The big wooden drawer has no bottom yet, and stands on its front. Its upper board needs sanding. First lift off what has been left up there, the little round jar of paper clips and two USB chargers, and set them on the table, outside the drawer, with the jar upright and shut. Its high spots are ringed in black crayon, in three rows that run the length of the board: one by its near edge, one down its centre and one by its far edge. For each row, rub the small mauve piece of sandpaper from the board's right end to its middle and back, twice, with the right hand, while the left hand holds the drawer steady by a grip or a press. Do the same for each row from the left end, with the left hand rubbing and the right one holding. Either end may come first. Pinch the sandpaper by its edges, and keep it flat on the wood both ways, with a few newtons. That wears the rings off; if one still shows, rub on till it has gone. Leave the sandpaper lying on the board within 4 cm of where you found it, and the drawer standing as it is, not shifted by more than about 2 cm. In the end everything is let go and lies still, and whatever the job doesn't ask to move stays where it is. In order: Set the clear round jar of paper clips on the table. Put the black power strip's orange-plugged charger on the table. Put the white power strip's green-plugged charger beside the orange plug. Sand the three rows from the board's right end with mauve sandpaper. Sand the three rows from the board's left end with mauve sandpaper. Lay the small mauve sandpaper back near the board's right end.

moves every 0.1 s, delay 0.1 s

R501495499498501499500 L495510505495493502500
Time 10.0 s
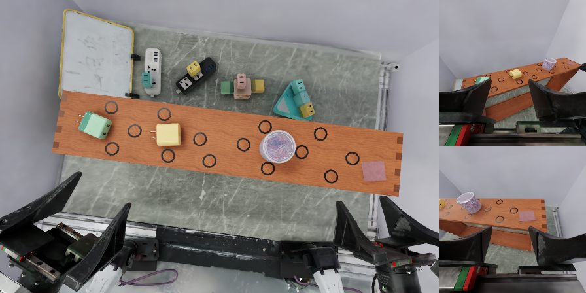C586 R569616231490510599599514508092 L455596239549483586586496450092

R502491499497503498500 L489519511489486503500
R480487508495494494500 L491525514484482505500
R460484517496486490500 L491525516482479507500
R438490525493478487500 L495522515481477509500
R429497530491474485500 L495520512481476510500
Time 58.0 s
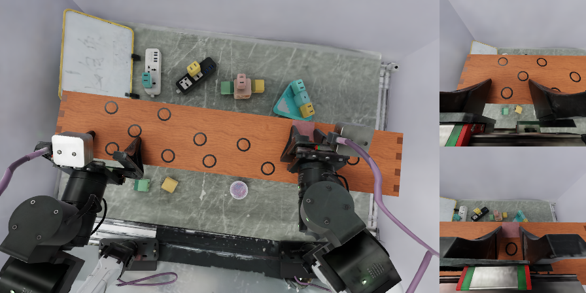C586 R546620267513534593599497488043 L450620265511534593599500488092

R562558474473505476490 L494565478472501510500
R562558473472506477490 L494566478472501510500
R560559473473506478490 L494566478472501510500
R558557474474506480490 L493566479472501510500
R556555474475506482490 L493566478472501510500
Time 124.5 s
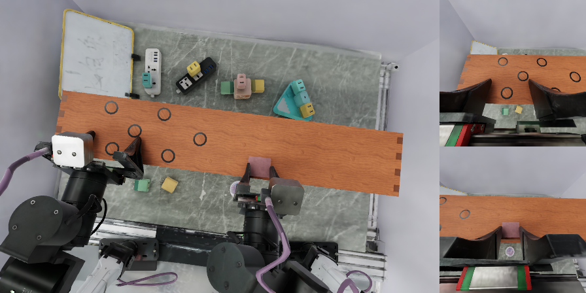C586 R521620249513533594599496488043 L450620265511534593599500488092

R564536483483504471490 L494565478472501510500
R565536483483503472490 L494565478472501510500
R561536483483502473490 L493566478472501510500
R523541488484496484490 L493566479472501510500
R487544492485491495490 L492566479472501510500
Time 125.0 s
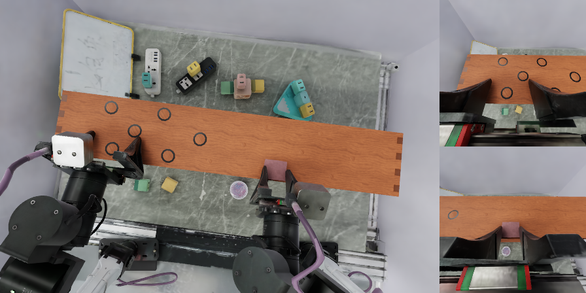C586 R530619247513533593599498487044 L450620265511534593599500488092

R464545494485489498490 L493565478472501510500
R445545494486487502490 L494565478472501510500
R442542494486487502490 L494566478472501510500
R437543494486486501490 L493565478472501510500
R444543493485486499490 L492565479472501510500
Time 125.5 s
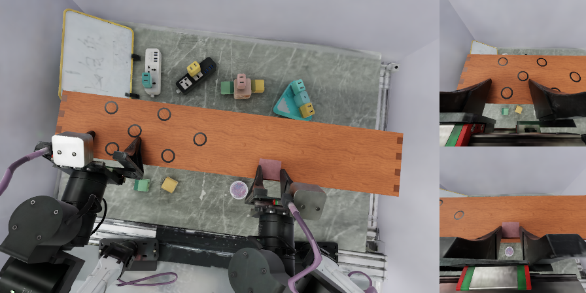C586 R524620248512532594599500488044 L450620265511534593599500488092

R449544491485486498490 L493566479472501510500
R484541490484492487490 L493565478472501510500
R517538490483498476490 L494566478472501510500
R538535487483501473490 L494566478472501510500
R555533486483505469490 L493566478472501510500
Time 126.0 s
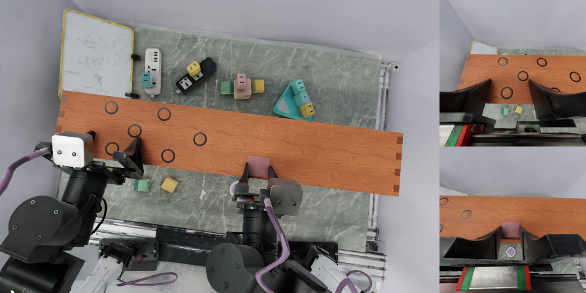C586 R520620249512532594599496488044 L450620265511534593599500488092

R560535484483505470490 L493566478472501510500
R567536482483504470490 L493565479472501510500
R566537482483503472490 L493565478472501510500
R561536483483502474490 L493566478472501510500
R523540488484497484490 L493565478472501510500
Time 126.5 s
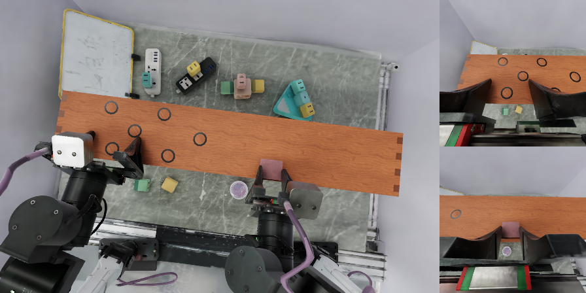C586 R529619247514533593599497487044 L450620265511534593599500488092

R487544493485491495490 L493565478472501510500
R463545494486489499490 L493566478472501510500
R445545495486487503490 L493565478472501510500
R441542495486487503490 L494565478472501510500
R436543494486486501490 L494566478472501510500
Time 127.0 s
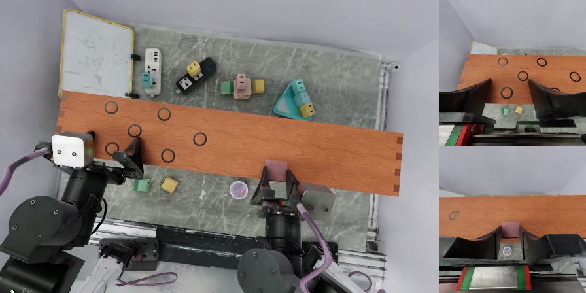C586 R526620247512532594599501487044 L450620265511534593599500488092

R443543493485486499490 L493566478472501510500
R448544491485485498490 L492566479472501510500
R484541490484491487490 L492566479472501510500
R517538489483498476490 L493565478472501510500
R538535487483502472490 L494566478472501510500
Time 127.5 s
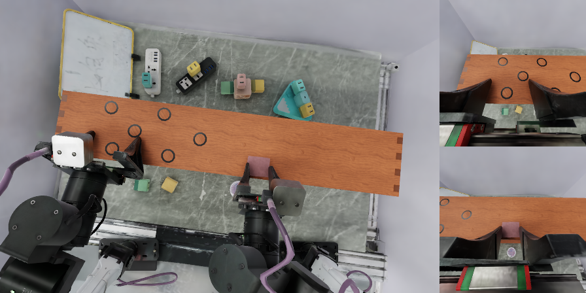C586 R520620249512532594599497489044 L450620265511534593599500488092

R555532486483505469490 L494566478472501510500
R560535484483505470490 L493565478472501510500
R566536482483504470490 L493565478472501510500
R566537482483503471490 L493566478472501510500
R561536483483502473490 L493565478472501510500
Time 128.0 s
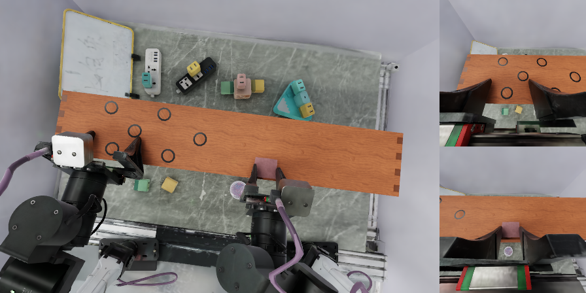C586 R527620247514533593599496487044 L450620265511534593599500488092

R523540488484497484490 L493566478472501510500
R487544493485491495490 L493565478472501510500
R464545494486489499490 L493566478472501510500
R445545495486487503490 L493566478472501510500
R441542495486487503490 L493566478472501510500
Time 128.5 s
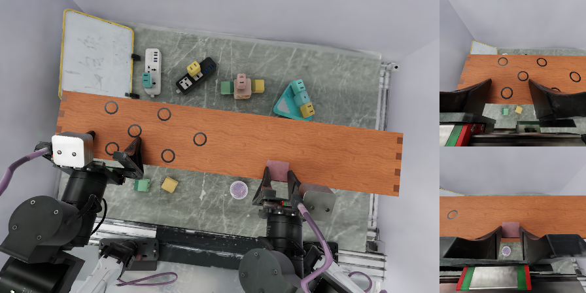C586 R529620247513533594599500486044 L450620265511534593599500488092

R436542494486486501490 L493566478472501510500
R443543493486486499490 L494566478472501510500
R449544491485485498490 L494565478472501510500
R457544490484486499490 L493566478472501510500
R460544490484486499490 L492565479472501510500
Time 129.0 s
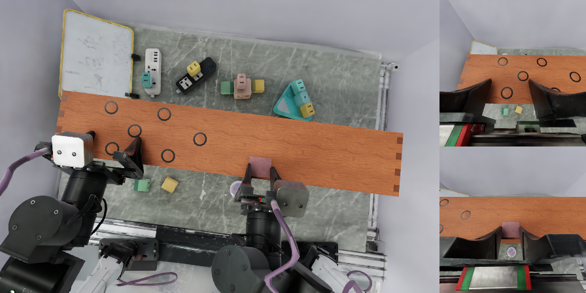C586 R521620248511531594599499488044 L450620265511534593599500488092

R462543489484486499490 L492565479472501510500
R464543489484487500490 L493566478472501510500
R464543489484487500490 L494566478472501510500
R465543489484487500490 L494565478472501510500
R466543488484487500490 L494566478472501510500
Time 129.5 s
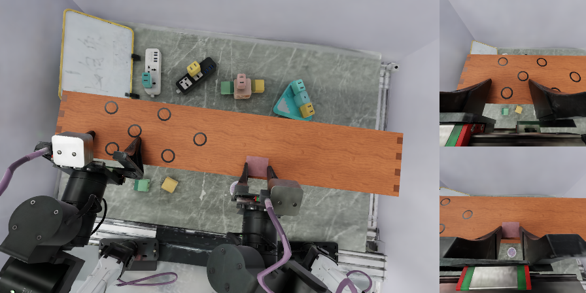C586 R520620249511532594599498489044 L450620265511534593599500488092

R466543488485487501490 L493566478472501510500
R483508493494493504490 L493566479472501510500
R501473497503499507490 L492565479472501510500
R506477493498498501490 L493566478472501510500
R514483488494498494490 L494565478472501510500
R511490483489497492490 L494566478472501510500
R502500481484495492490 L493565478472501510500
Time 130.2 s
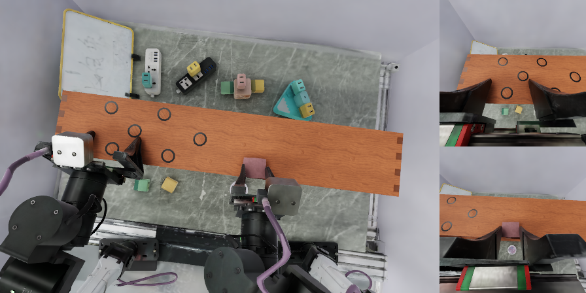C586 R519616247508537593600495493044 L450620265511534593599500488092

R486497489489495499490 L492566479472501510500
R476493496495496506490 L493565478472501510500
R484491498499498507490 L493566478472501510500
R494487498502500507490 L494566478472501510500
R502486498503501506490 L493565478472501510500
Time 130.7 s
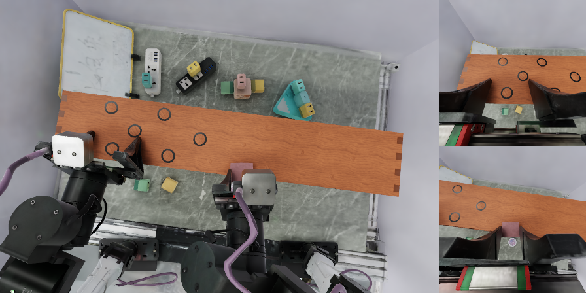C586 R511618246503547588600493500044 L450620265511534593599500488092

R505485498503502506490 L493566478472501510500
R504485498503502506490 L493566478472501510500
R505485498503502506490 L493566478472501510500
R504487498503502505490 L493565478472501510500
R504492499502501503490 L493566478472501510500
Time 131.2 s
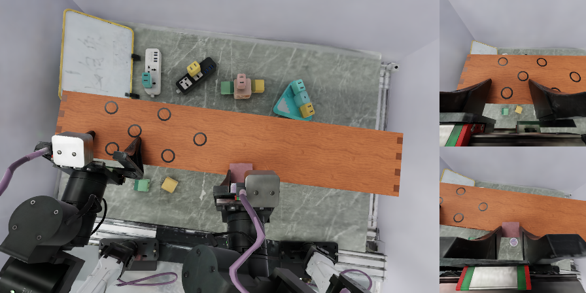C586 R511616246502546589600496499044 L450620265511534593599500488092

R504493499 L493566478472501510500
R504493499 L494565478472501510500
R504494499 L494565478472501510500
R504494500 L493566478472501510500
R504495500 L492566479472501510500
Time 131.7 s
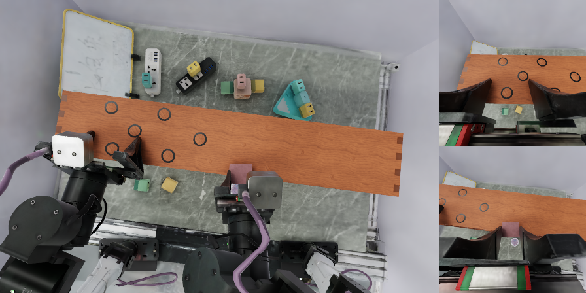C586 R511615246502545589600498499044 L450620265511534593599500488092

R502497500 L492566479472501510500
L493566478472501510500
L494566478472501510500
L494565478472501510500
L494565478472501510500
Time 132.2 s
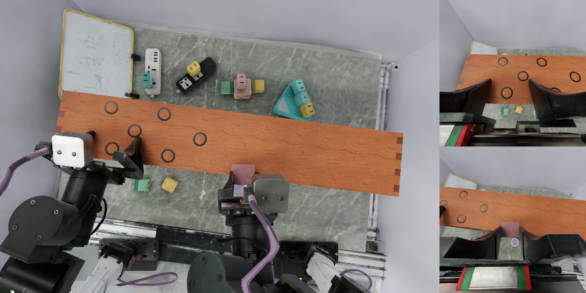C586 R512614246502544590600499499044 L450620265511534593599500488092

R499502501 L493565478472501510500
R499502501 L492565479472501510500
R499502501 L492566479472501510500
R499502501 L493565478472501510500
R499502501 L494566478472501510500
R499502501 L494566478472501510500
R499502501 L493566478472501510500
R491495512505503502490 L495523488488500504500
R484488523511506505490 L498480497504500499500
R478491531513508505490 L500468499504500498500
R475497535514509504490 L501460501504500499500
R480507527508506501490 L500464500504500499500
